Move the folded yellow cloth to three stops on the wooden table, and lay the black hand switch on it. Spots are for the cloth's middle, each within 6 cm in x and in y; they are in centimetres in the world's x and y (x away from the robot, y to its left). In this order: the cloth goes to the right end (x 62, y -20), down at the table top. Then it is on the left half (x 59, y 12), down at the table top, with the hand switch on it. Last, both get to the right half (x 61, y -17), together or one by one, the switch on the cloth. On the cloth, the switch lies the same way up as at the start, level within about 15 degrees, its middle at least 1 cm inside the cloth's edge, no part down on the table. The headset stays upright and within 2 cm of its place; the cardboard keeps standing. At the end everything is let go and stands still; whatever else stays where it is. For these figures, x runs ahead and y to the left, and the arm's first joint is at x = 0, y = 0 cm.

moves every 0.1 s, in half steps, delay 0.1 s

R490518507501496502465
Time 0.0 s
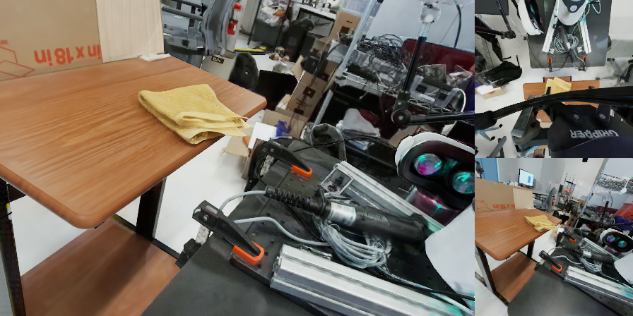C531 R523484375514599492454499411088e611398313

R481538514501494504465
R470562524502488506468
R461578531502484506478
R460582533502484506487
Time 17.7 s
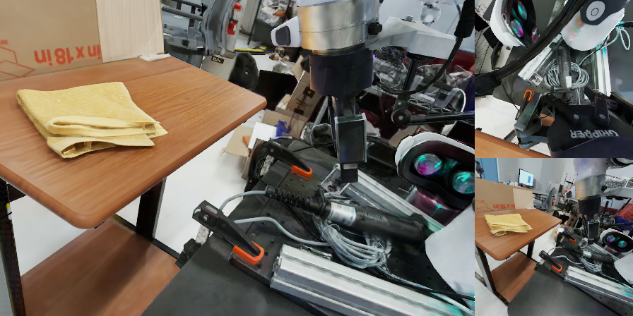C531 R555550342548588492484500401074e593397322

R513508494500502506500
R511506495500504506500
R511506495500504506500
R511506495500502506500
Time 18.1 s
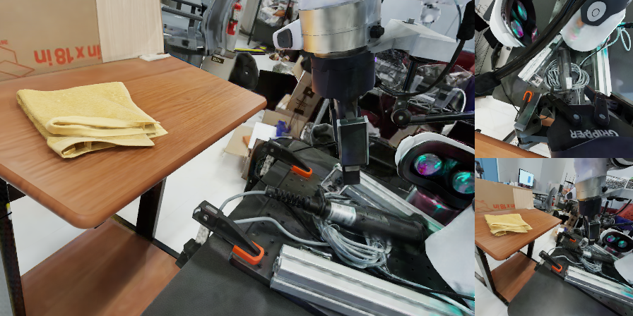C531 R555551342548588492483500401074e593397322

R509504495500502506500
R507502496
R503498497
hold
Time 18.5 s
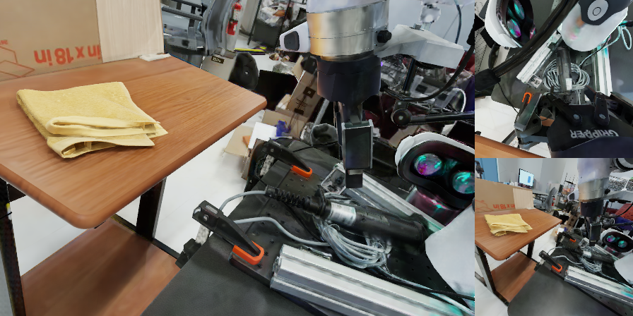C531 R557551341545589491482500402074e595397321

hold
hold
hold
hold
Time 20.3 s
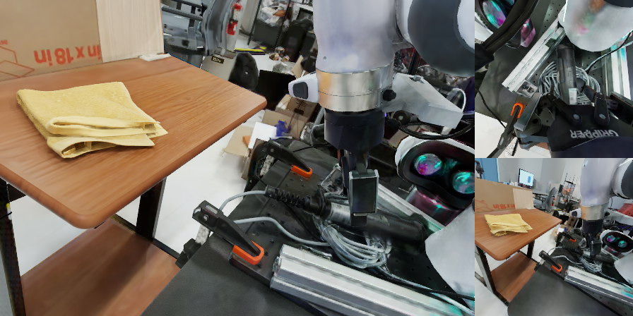C531 R565566339545589492485499401074e582400327

R510518505502504499460
R508514506502504499460
R506508505502504499460
R503506503502504499460
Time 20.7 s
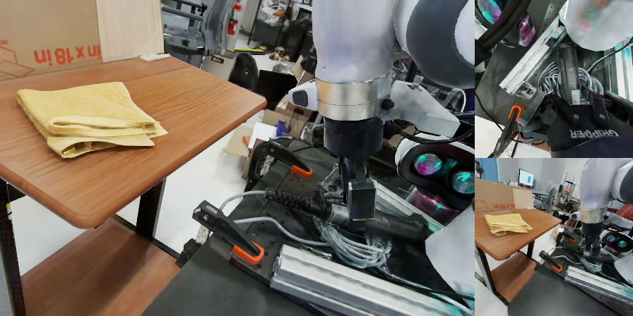C531 R566568340545589492485499401058e579401328

R503506503502504499460
R503506503502504499460
R503506503502504499460
R503506503
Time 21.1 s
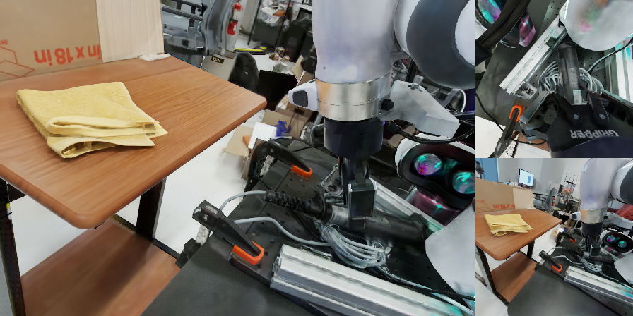C531 R566568340545589492485499401054e579401328

R503506503
R503506503
R503506503
R499484503
R493460504
R478430509
R462400512
R453396510
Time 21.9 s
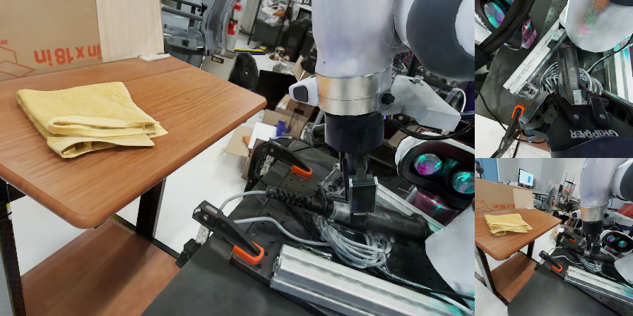C531 R565565341546588493484500401054e582400327

R451402505
R467430496
R482454489494500502490
R493472485492498500490
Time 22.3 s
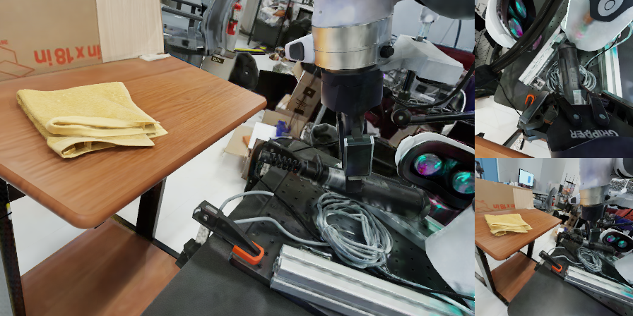C531 R559554344545589495482503402054e594397322

R497480484492498500490
R497482484491498499490
R497484484492498500490
R494484487
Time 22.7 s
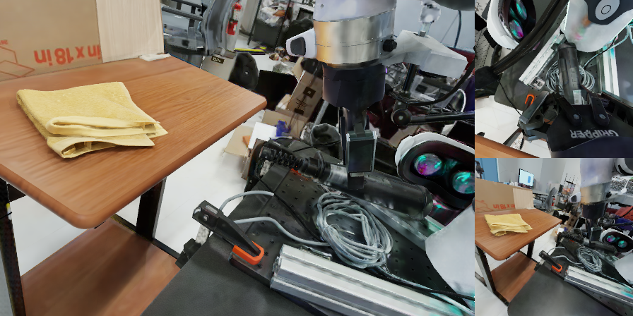C531 R559553343545589494483502402054e596397321

R493488492
R494492495
R497496499
hold
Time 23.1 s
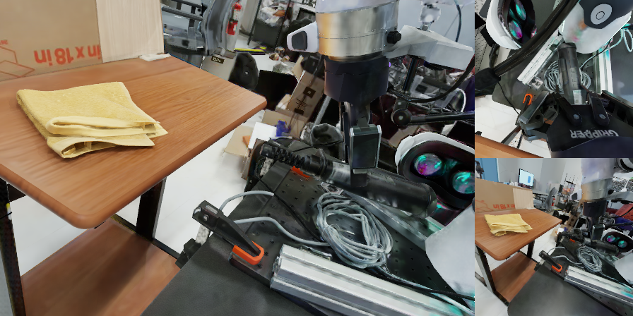C531 R559551342544589492483500401054e598397320

hold
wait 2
R478498505
R457494511501498497490
R433488519501494497490
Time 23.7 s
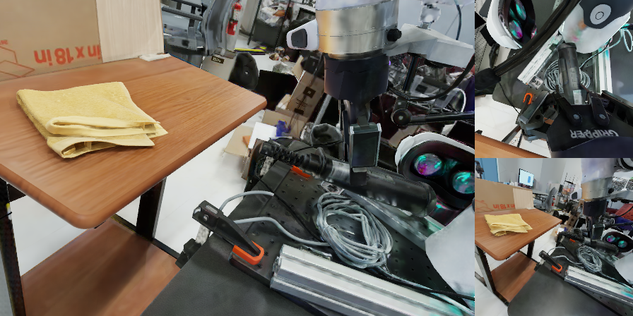C531 R558550342544589492484500401054e598397320

R415488524499492498490
R410490526499492496490
R406492527498494494490
R406494527498494494490
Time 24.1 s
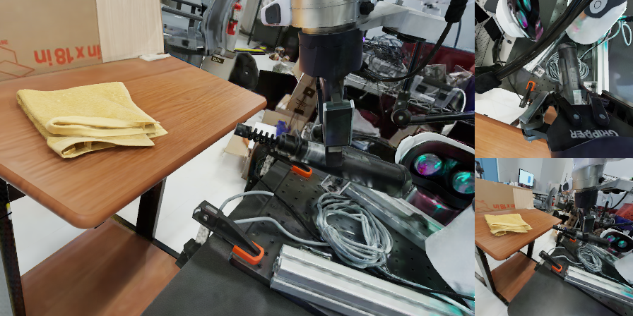C531 R546547345543590494487500401054e594397321

R404496528498492494490
R429502522498494494490
R430502524501494496490
R426500525501494496490
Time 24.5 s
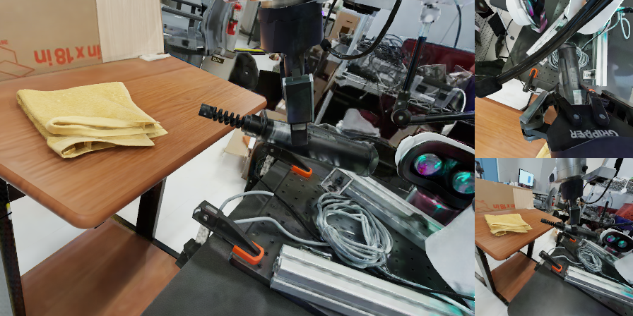C531 R534544348544590496491500400054e585399323

R415496529499494496490
R432498523499496496490
R426500525499496496490
R422502526501494496490
